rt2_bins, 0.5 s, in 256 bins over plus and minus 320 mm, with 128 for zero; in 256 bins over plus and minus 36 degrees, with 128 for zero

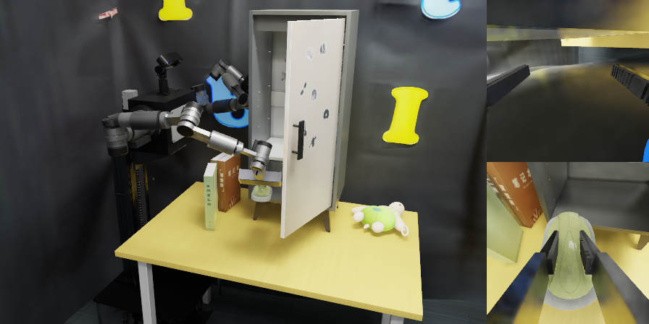R 489 -87 265, -19 80 -57, 98 21 -3, 20. L 361 414 492, 78 2 -62, -62 3 -78, 92. Camera 983 -1677 974, -32 88 -34, 94 34 0

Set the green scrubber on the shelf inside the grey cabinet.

0 137 159 182 132 128 101 236 128 128 128 128 128 128 0
